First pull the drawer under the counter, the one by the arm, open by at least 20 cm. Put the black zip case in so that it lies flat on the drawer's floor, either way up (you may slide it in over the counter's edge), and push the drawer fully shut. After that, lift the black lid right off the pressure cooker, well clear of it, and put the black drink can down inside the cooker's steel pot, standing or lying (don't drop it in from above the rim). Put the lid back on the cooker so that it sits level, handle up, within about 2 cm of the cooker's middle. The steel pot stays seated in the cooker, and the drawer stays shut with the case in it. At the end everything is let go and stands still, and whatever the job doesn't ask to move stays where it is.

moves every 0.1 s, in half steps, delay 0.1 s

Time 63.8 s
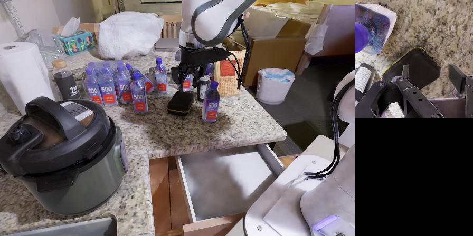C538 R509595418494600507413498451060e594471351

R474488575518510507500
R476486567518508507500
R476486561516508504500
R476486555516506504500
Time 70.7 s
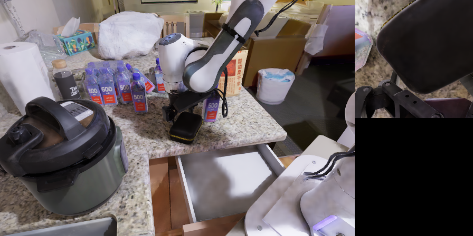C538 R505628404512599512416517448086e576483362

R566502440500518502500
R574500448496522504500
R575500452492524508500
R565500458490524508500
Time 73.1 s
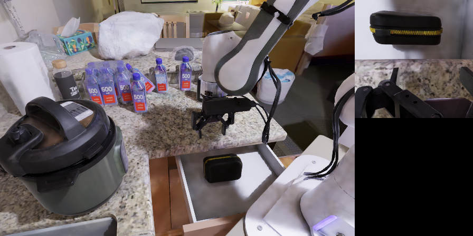C538 R530623376503599486402500481086e590468344

R494490490494498500500
R492492492494498500500
R492492492
R492492492
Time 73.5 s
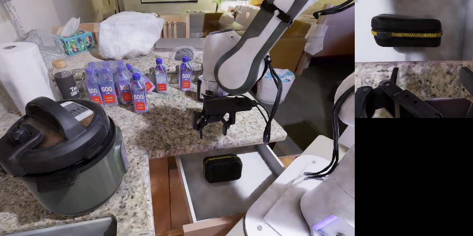C538 R531622375503599485402500481086e590468343

R492494496
R492494500
R494496504
R496498504
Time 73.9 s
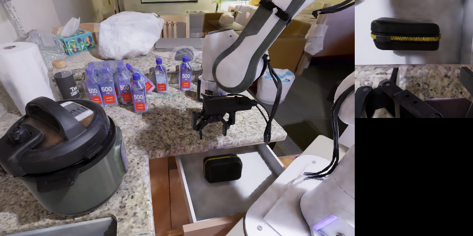C538 R530621374503599483402500480086e590468343

R498498504
hold
hold
hold
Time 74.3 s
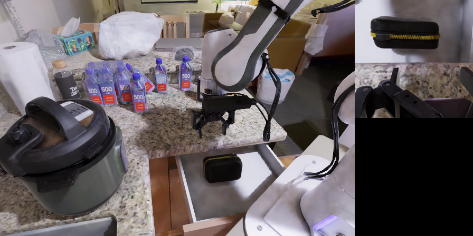C538 R530621375503599483402500480086e590467343

hold
R513510474498500500460
R527516449496502500460
R536520439496502500460
R546524429496502500460
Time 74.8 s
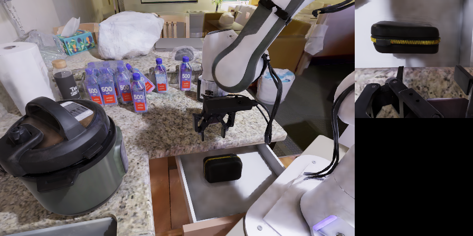C538 R532622370504598480402500481063e590467342

R552524427498502500467
R548522437500502500476
R548530437502502500486
R546538437502502498500
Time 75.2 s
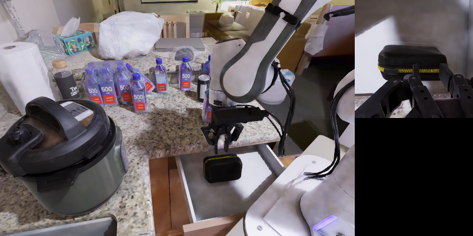C538 R538626359504597476402500482029e590466341

R535534449
R525538465
R511540478
R503544482
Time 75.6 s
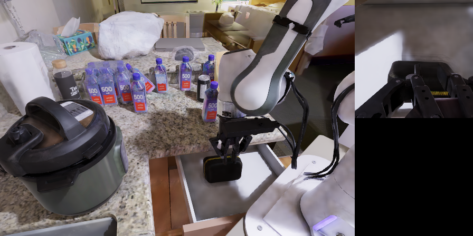C538 R544630354506597476402502482029e589467342

R497548478
R490554484
R488558494498504504500
R484546514500504504500
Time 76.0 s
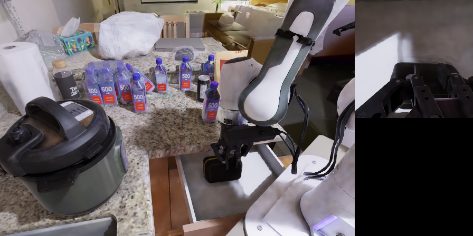C538 R545636353507597478402502481029e586470347

R481532529
R479520539
R481512545502502504500
R487494540
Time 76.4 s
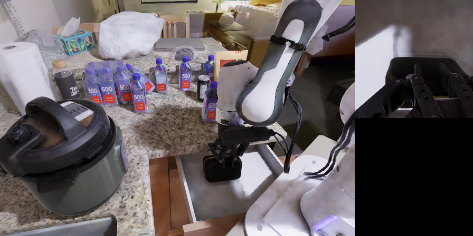C538 R542638359504598478401501483029e586472351

R495480532
R500452512
R502428494496498500500
R488422488494486498500e518454416
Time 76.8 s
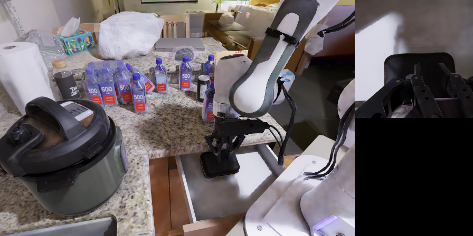C538 R539633362502597476401498484029e588471349

R480428487494472496500e506462426
R480452491496470496500
R476470495496474498500
R476482499496480500500
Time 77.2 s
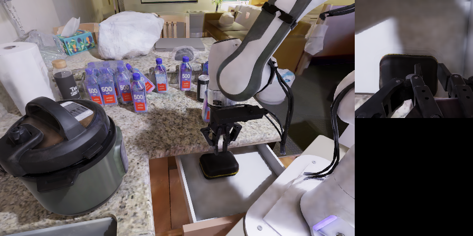C538 R535624361506596474404499471029e590467341

R480488501494486502500
R480492501494488502500
R478494501494488502500
R474494497494488502500
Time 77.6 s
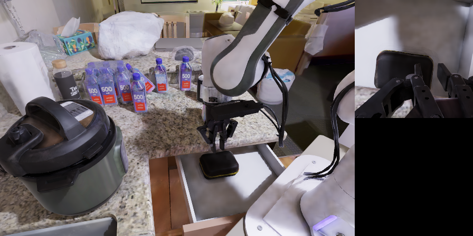C538 R533622361509596473406499465029e589467341

R472496497494490502500
R476500495496492502500
R482502495498494502500
R488504496
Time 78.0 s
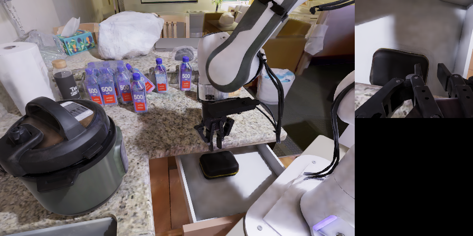C538 R531621361509595471408497462029e590467342

R492504498
R492504498
R492504498
R494504498
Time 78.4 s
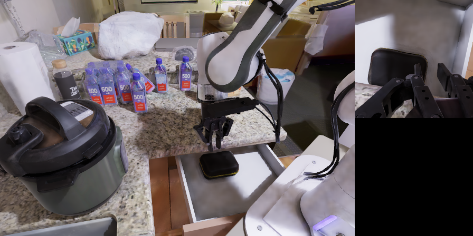C538 R530621361509595471408497461029e590467342

R496504500
R500504502
R500504504
R502502504
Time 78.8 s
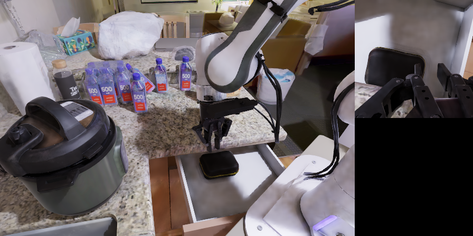C538 R530621361509595471409496459029e590468343

hold
hold
hold
hold
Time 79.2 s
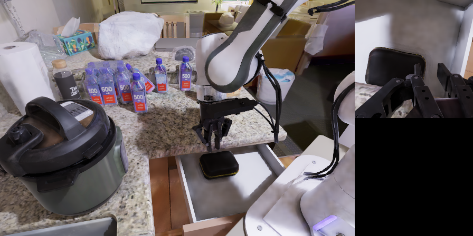C538 R530621361509595471408497460029e590468344

hold
hold
hold
R495504472500498496476
R486508444498494492476
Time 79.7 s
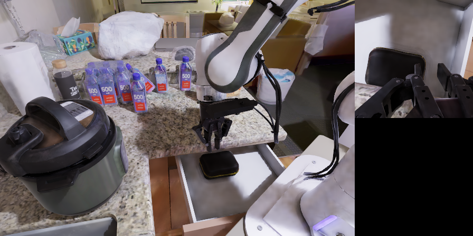C538 R530621361509595471408497460027e589468344

R480510417498490488479
R484510428498492490489
R486512424498492490500
R488512422498492490500
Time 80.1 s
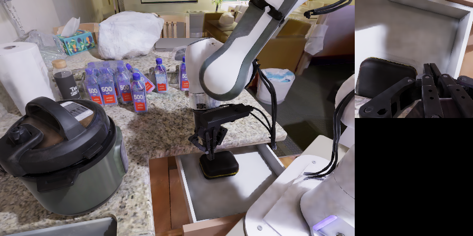C538 R526622350516594471410502456005e585468344

R487516412496492490500
R490514428496494492500
R488514426496494492494
R486514422496492490514
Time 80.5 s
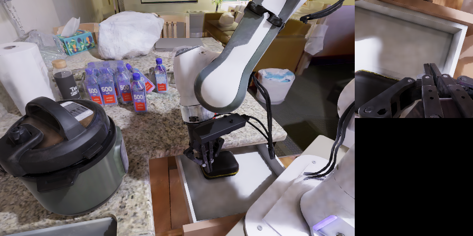C538 R523623339521593472412506453005e581470344

R483514411494492488500
R484510430494494490500
R480510427494494490494
R478512425494492490486
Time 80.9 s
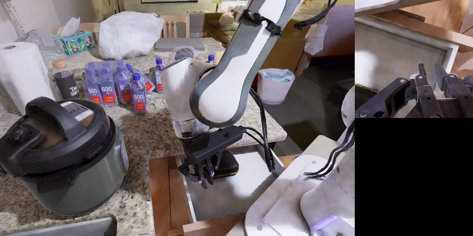C538 R521625328528592472415510449018e575472346

R476514415494492490488
R480512429494494492500
R482518425494494492500
R486524426494492492500
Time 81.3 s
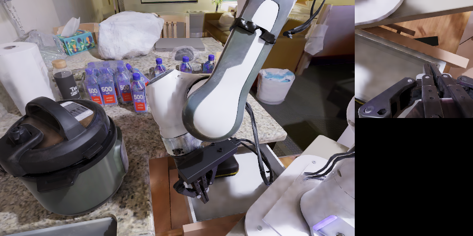C538 R519627317533590472418514445006e569475347

R486530414494492492500
R490524430494494492500e448532510
R492540434496494494500e440540510
R494554442498494496500
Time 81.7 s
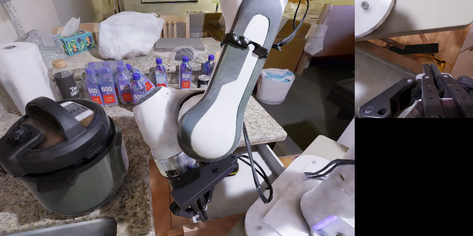C538 R518630306538589473421516441006e561479348

R494560444498494496500
R491578460500498500500
R489590482504500502500
R490580496
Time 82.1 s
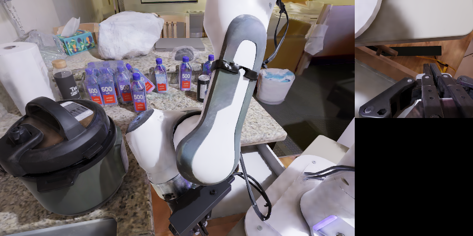C538 R518640302541589478423520439006e553485348

R487558528510500506500
R484534554516498508500
R482516568522498511500
R479508589528496511500
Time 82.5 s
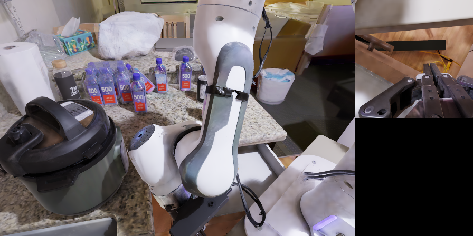C538 R518648306540590483424523440006e547490348

R479504605532494513500
R481498605530494513500
R483496610532494513500
R485494610532494513500
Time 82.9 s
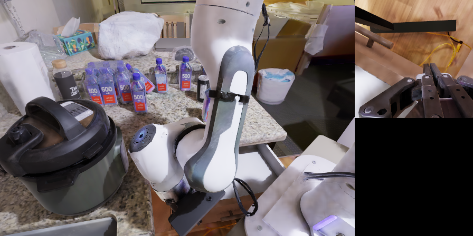C538 R515650319537593498424529441006e546488344

R487492600530494511500
R489494600532494511500
R491496602534494511500
R494496584530496511500
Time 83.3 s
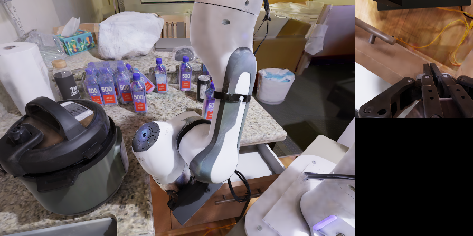C538 R513651333533593514425535444006e545487341

R494496580534494511500e487488458
R494498578540492513500
R494500578546490515500
R496500578548490515500
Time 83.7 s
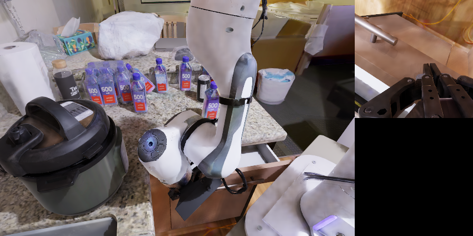C538 R512652345527590533425541449006e542488336

R498502580550492515500
R498506582550492513500
R498510586552492512500
R500514586552492512500
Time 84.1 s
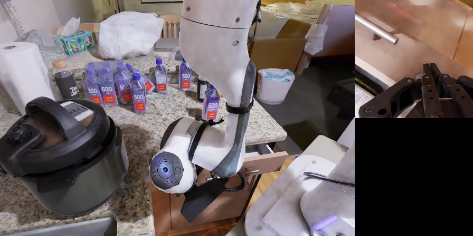C538 R511652356516581556423546456006e537490329

R500516586552492512500
R502518580550492511500
R506518558534496507500
R509518550522498501500
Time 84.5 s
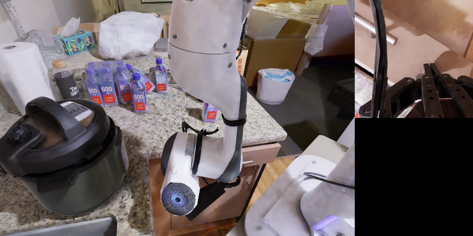C538 R509653368508565576421550465006e531495324

R511518544512500498500
R511514542508500496500
R513512532506500496500
R513512528
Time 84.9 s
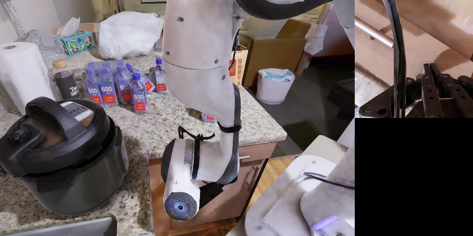C538 R508654373506560580421552468006e529499324

R515512522
R515514520502500496500
R515514520502500496500
R515514522504502496500
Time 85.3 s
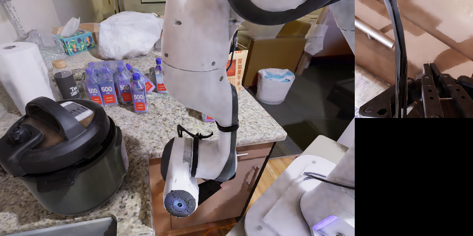C538 R507654376506558581420552469006e528500324

R515514522504502494500
R515514518
R515512518
R515512518
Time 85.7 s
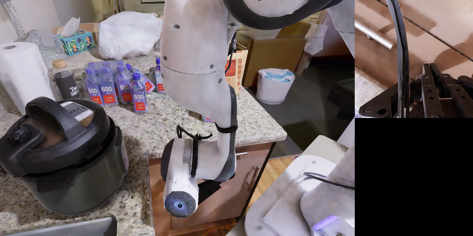C538 R507654377506557582421552469006e527501324

R515510518
R515510518
R515510518
R515510518
R515510518
R515510518
R520496493490500494540
R525484465480500493540
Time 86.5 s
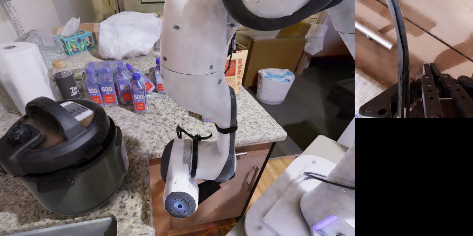C538 R507654377506557582421552469008e528500324

R530470439470498493540
R534466437470498493540
R540434435458496493533
R544410433448494492524
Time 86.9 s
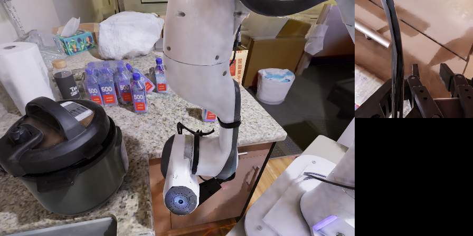C538 R506652371504564576421549463045e533494324

R543398449448494492515
R543392469454496495506
R543396479458496495500
R541406481460496495500
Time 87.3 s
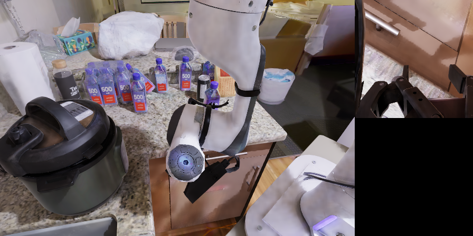C538 R507639368502579561422540451060e546481327

R535412483464494495500
R529416481464494497500
R525418479464492497500
R523420479464492499500
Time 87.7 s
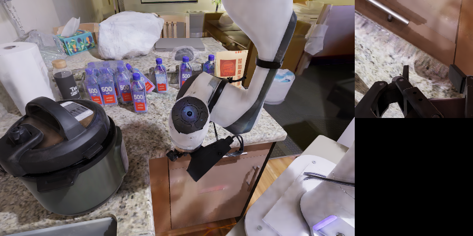C538 R507627369501587549424533444060e559471327

R517418476470492499500
R511416476476492501500
R507414472482490501500
R503414468484488504500
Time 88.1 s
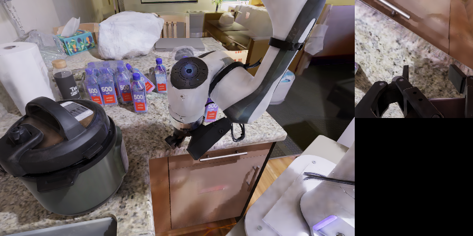C538 R505616369500592540425526440060e570466323

R499416466486488504500
R499418466486490504500
R497420468488490502500
R499422468488490500500
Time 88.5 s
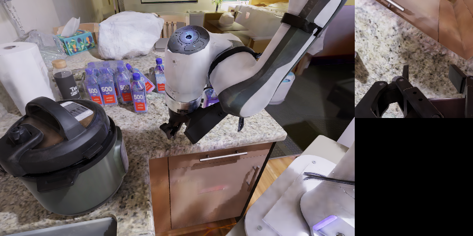C538 R501604367496594534426520436060e580462317

R487400462486488500500
R477378455484486502500
R465358453484484504500
R459346455484482506500
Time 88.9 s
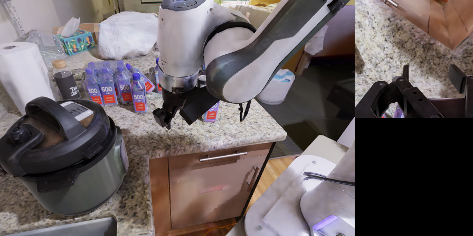C538 R496589363494596528429515431060e590460312

R451348455482482505500
R445354454480482505500
R431368450478480503500
R417382448476480503500
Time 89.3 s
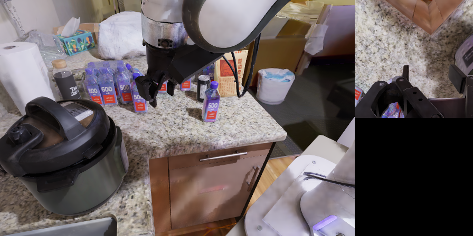C538 R487565357488597521433508426060e599460308

R413410447480482501500
R413436451484484500500
R413458455488486498500
R431480466490488496500
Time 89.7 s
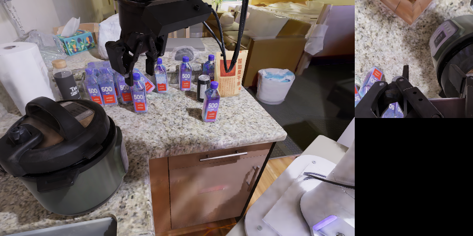C538 R475550350484598514438502422060e598460309

R425490464492490496500
R419492462492490496500
R411490453492490496500
R423494458492490496500
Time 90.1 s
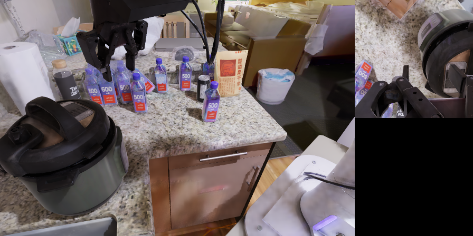C538 R465547346484598513441501420060e590460310

R419498456492492496500
R415502456492492496500
R409504451492494496500
R421506456492496496500
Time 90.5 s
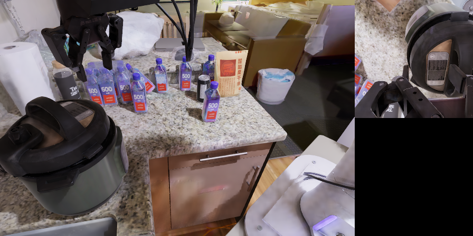C538 R454545341485598512444502417060e582461311

R427510458492496496500
R435510464492496496500
R443510468492496496500
R449508471494496498500
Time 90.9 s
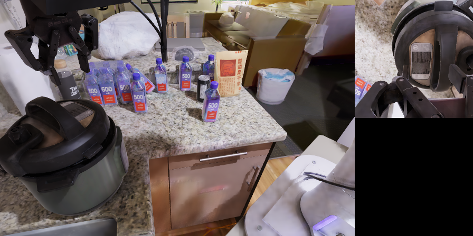C538 R445545337485598512445502416060e573463312

R457508473494498498500
R465510475494498498500
R473510477494498496500
R475510479494498496500
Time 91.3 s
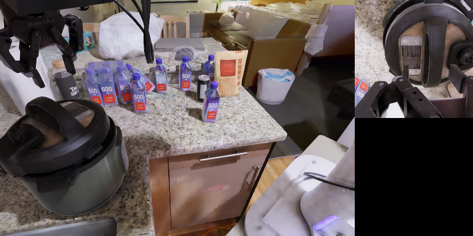C538 R440545335485598511446501416060e569465312

R477510481494498496500
R477510481494498498500
R480510483494498498500
R486510486494498498500
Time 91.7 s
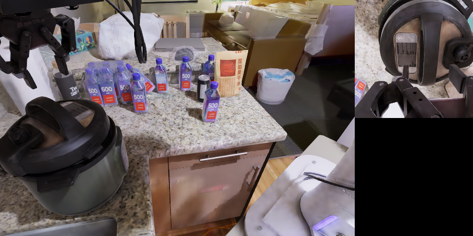C538 R437544333485598511446501416060e566466313

R492510486494498498500
R494510488494498498500
R496512488494498498500
R496512488494498498500
